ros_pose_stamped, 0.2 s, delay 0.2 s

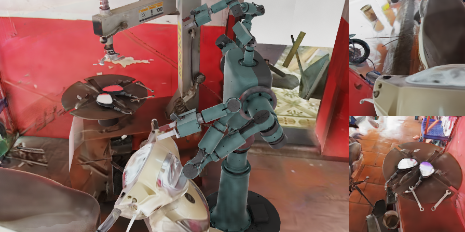R 227 -482 537, 87 -11 -47, -9 -99 6, 86. L 422 407 470, 93 0 -36, -12 -94 -31, 86. Camera 492 1561 1334, -8 -82 -56, -99 10 0
right_pose: {position: {x: 0.2269, y: -0.4817, z: 0.5372}, orientation: {x: 0.858, y: -0.024, z: 0.510, w: 0.048}}
right_gripper: {position: 0.0860}
left_pose: {position: {x: 0.4221, y: 0.4075, z: 0.4702}, orientation: {x: -0.814, y: 0.141, z: -0.555, w: 0.097}}
left_gripper: {position: 0.0860}

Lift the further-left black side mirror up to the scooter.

right_pose: {position: {x: 0.2990, y: -0.4763, z: 0.5137}, orientation: {x: 0.874, y: -0.174, z: 0.452, w: 0.044}}
left_pose: {position: {x: 0.4221, y: 0.4084, z: 0.4682}, orientation: {x: -0.814, y: 0.140, z: -0.555, w: 0.096}}
